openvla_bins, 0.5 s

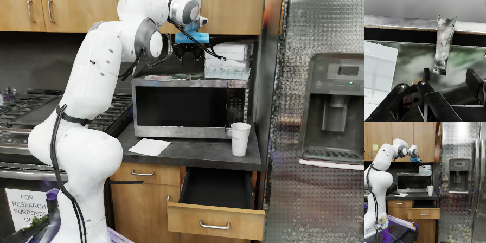R 30 -266 1382, 0 76 65, -100 0 0, 53. Camera 608, 0 -94 -35

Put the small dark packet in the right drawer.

128 145 139 128 129 128 150
